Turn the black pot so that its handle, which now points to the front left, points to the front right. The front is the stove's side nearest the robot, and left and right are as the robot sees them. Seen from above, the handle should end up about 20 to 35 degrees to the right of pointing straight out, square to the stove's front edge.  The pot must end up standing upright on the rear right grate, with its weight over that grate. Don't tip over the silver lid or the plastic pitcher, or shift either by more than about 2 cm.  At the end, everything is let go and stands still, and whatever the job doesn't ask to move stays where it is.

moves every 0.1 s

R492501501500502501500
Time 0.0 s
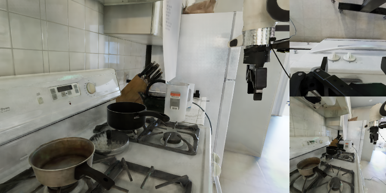C513 R594530392516599500468506406087e660428307

R483501501501503502500
R456503504502509504500
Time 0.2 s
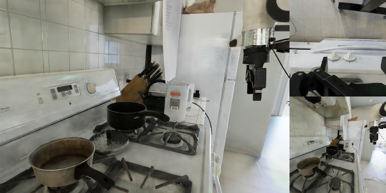C513 R593530392515599501466506406087e659428307

R431504506503514507500
R411505509504517508500
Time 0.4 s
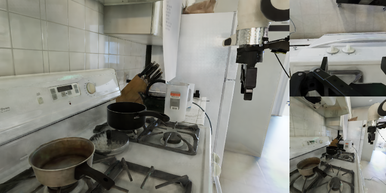C513 R584530392511599502460506408087e656428309

R401507512504519508500
R398509514504520508500
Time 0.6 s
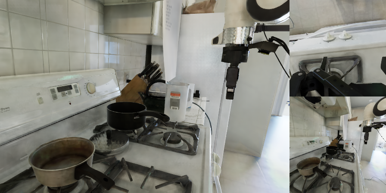C513 R570531393507600503452506412087e649429312

R398509515503520509500
R398508516503520509500
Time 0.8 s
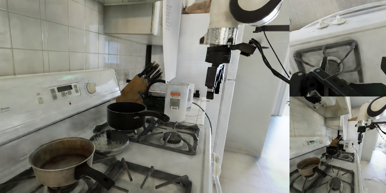C513 R556532394503600505444506417087e641431316

R398507516503520509500
R398507516504521509500
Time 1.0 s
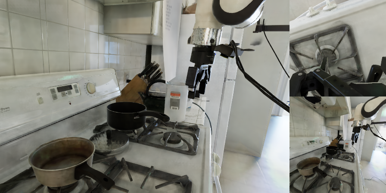C513 R542533396499600507436505423087e633433320

R398507515504521509500
R407506514503519508500
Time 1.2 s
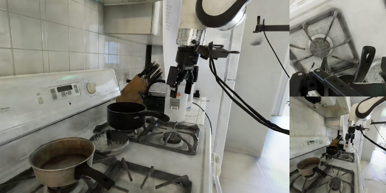C513 R529534397496599510429504430087e626437323

R416505513503516508500
R439503512502512506500
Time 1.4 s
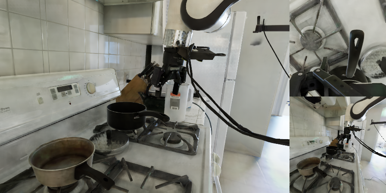C513 R518536398493599512424502435087e619440326

R458501510501509504500
R475499508500506503500
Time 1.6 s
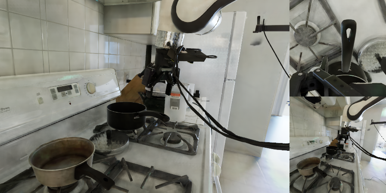C513 R512536399492599513422502438087e615443327

R485497505500504502500
R491496503499502502500
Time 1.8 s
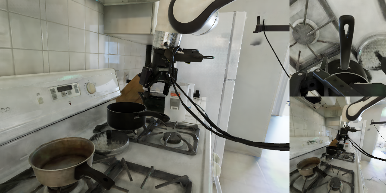C513 R511537400492599513421501439087e614444327

R494496501
R495497501
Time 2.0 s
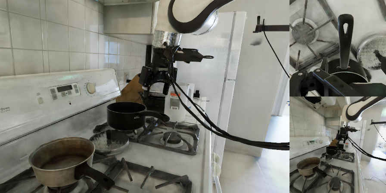C513 R510536400491599513421501439087e614444328

R496497501
R497498501
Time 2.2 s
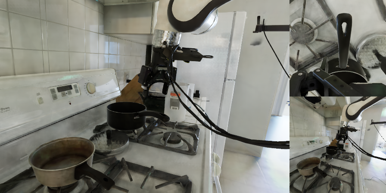C513 R510536400490599513421500439087e614444328

R498499501
hold
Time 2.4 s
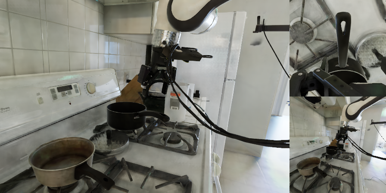C513 R509535400490599512420500440087e614444328

hold
hold
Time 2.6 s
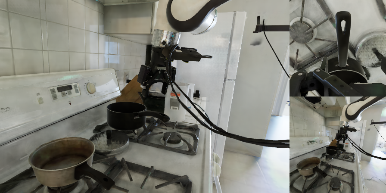C513 R509536401490599512420499440087e613444328

hold
hold
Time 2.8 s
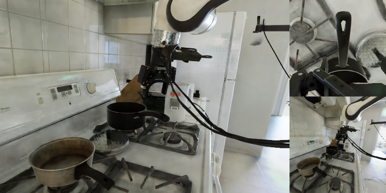C513 R509536401490599512420500440087e613445328

hold
hold
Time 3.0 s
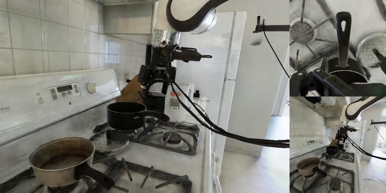C513 R509536401490599512420500440087e613445328

hold
R499504503
R498509507
R494520516
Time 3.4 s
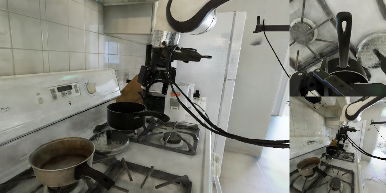C513 R510537401491599512420500440087e613445328

R490530523
R486538528
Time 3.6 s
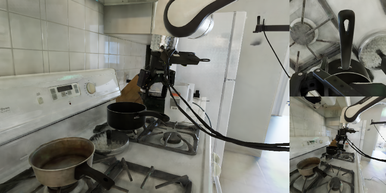C513 R509540403492599512419500441087e611447330

R483542532501497501500
R482544531501497502500
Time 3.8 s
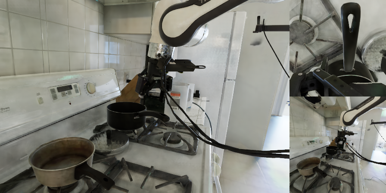C513 R508547407493599511419501441087e607451332

R482543529501497502500
R483536523501497502500
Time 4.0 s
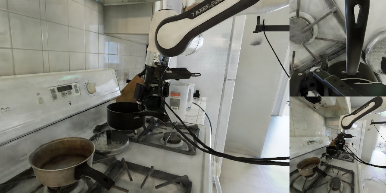C513 R506553410493599511420501440087e604455335

R485530519501497503500
R487519514501497503500
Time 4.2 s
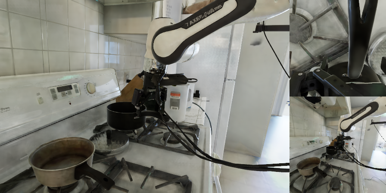C513 R505558412493599511420501440087e602458336

R490510510501497503500
R492503508501498503500
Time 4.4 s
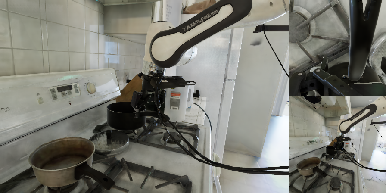C513 R504560413493599511420502440087e601460337

R494500506501498503500
R495499505501498503500
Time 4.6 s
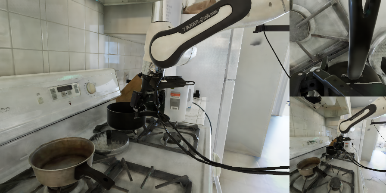C513 R504560413493599512420502440087e601460337

R496500505501498503500
R497501505501498503500
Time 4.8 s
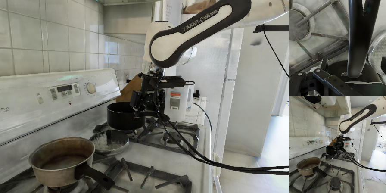C513 R503559414492599512421501439087e601460337

R498502503
R499502501
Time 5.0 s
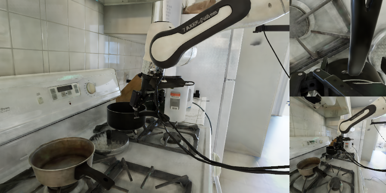C513 R503559415491599513421501439087e601460338

R500502499
R500501498
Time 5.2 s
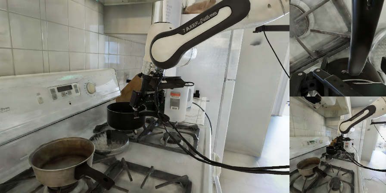C513 R503560415490599513421500438087e601460338

R501500498
R501500498
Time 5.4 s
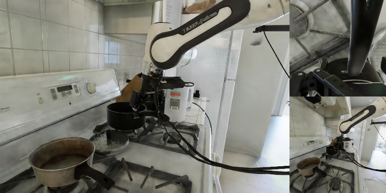C513 R502560415490599513421500438087e601460338

R502500499
R502499499
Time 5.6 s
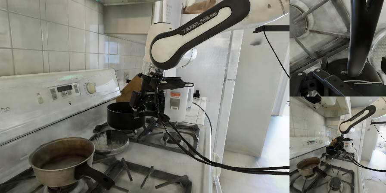C513 R503560415490599513421500438087e601460338

R502499499
R502498499
R501498499
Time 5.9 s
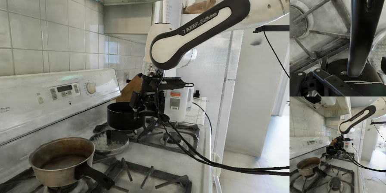C513 R503560415490599512421500438087e601460338

R501498499500500500460
R501498499500500500460
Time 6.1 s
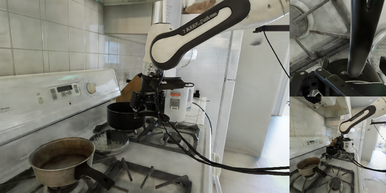C513 R503560415490599512421500438078e601460338

R501497499500500500460
R501498499500500500460
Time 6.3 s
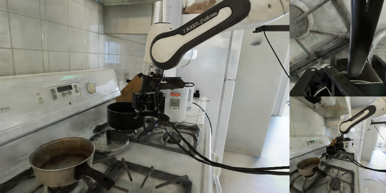C513 R503560415490599513421500438058e601460338

R501498499500500499460
R501499499500500499460
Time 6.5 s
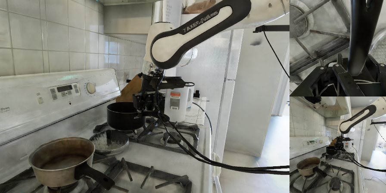C513 R503560415490599513421500438038e601460338

R501500499500500499467
R501500499500500499477
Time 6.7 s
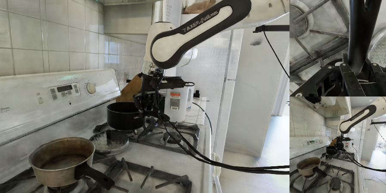C513 R503560414490599513421500438025e601460338

R502495500500499499485
R503490501500499499485
R506487504500495499485
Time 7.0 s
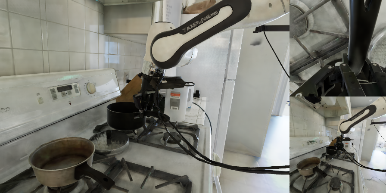C513 R503560414490599513422500438025e601460338

R510485507500491499490
R515486514500484500490
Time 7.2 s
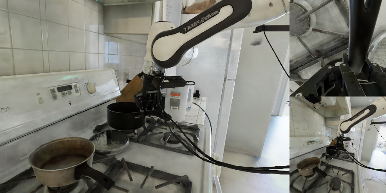C513 R504559415490599512425501434025e602459338

R519487519499480500490
R520488523499476500490
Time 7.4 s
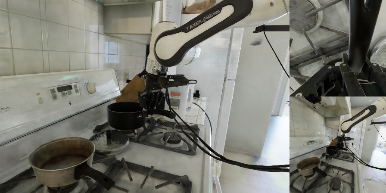C513 R507559418489599511432501426025e604459340

R519489526499474501490
R516490526499473501490
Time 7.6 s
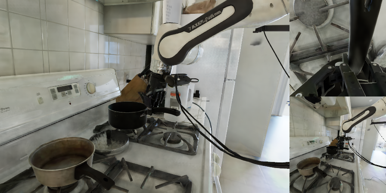C513 R511558422488599509442501418025e606459342

R514490527499472501490
R510490528500472501490
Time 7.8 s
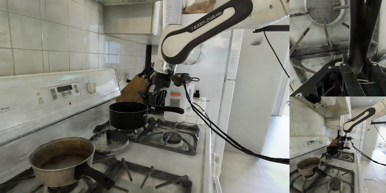C513 R514558426487599507455501411025e608459345

R506489530500472501490
R501492533500472501490
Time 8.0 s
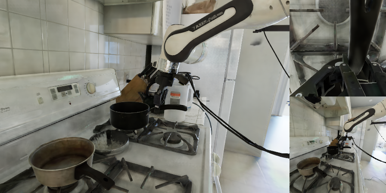C513 R517558429487599505468501405025e609459347

R497495536499472501490
R493499539499472502490
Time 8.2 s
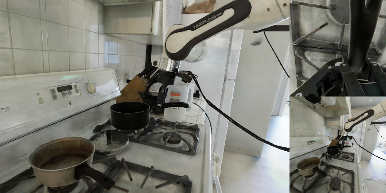C513 R518557433486599503482501402025e610461350

R490502542499472502490
R488504539499475502490
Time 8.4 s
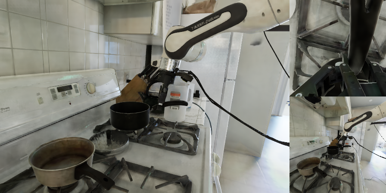C513 R519557438486599501496500400025e610465354

R487505536500478502490
R487506528500485501490
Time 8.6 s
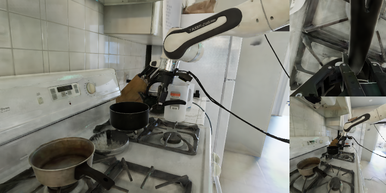C513 R518558442485599499506500400025e609470357

R488506522500490501490
R490504515500494501540
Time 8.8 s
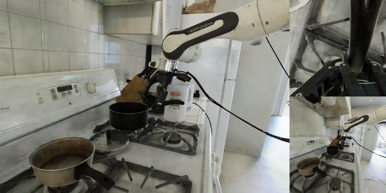C513 R517559444485599498511500401026e608473358

R492502512500497501540
R494500510500499500540
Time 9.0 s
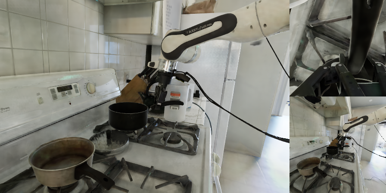C513 R516559444484599498513500401040e608475359

R497501509500500500540
R498502509500500500540
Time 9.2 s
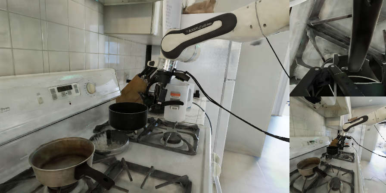C513 R516558444484599498513500401059e607475359

R499504508500500500532
R498504508501500500523
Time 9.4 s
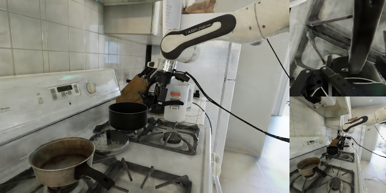C513 R516560444485599497513499401078e607476360

R498501508501500500513
R498497507
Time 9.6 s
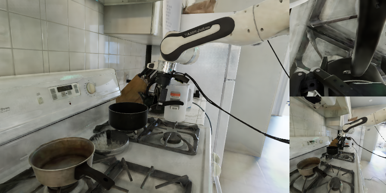C513 R516561445485599497513499401087e607478360

R498494504
R499495502
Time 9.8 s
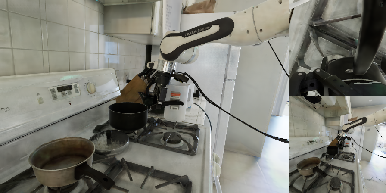C513 R515560446484599497514500401087e607479361

R500497500
hold
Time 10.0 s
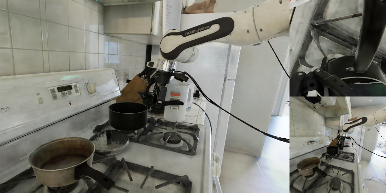C513 R515559447484599498514500401087e607479361

R501501499
R501501498
R501501498
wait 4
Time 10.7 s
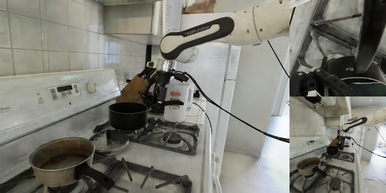C513 R515559446485599498514500401087e607479361

R501495499
R501490499
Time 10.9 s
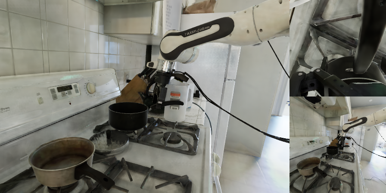C513 R515559446485599498514500401087e607479361

R504475500
R508460500
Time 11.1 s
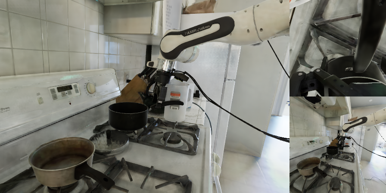C513 R515558446485599498514500401087e607478360

R516449501
R523444502
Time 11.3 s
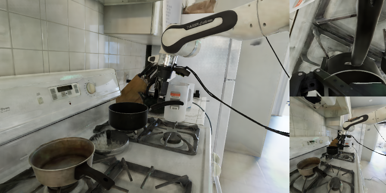C513 R517551447484599498514500401087e608475360

R530450503
R534458501
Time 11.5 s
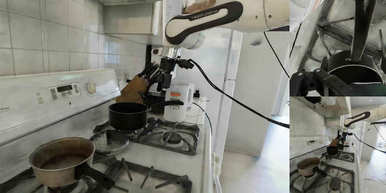C513 R520543448484599499513501401087e610472359

R529473498
R522483496
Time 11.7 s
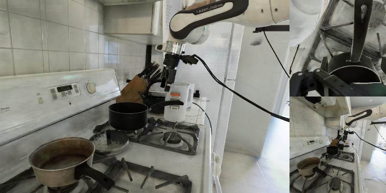C513 R525539449485599499512501401087e612468359

R514492493
R507496493
